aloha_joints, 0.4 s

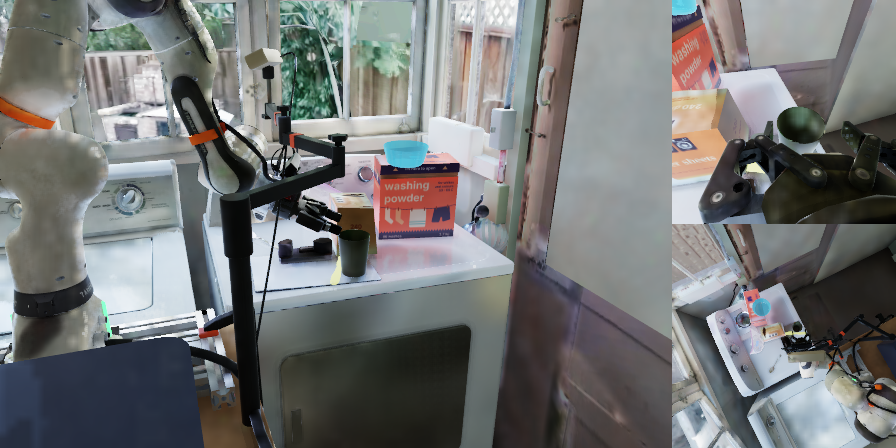R joints -36 24 -22 -132 -112 135 -23, 194 -577 130, -30 -86 -41, -95 32 2, 88. Camera -921 -194 565, 89 -30 -34, -32 -95 0
[-0.625, 0.418, -0.385, -2.300, -1.952, 2.353, -0.403, 1.00]

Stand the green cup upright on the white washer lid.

[-0.635, 0.430, -0.388, -2.284, -1.976, 2.371, -0.382, 1.00]
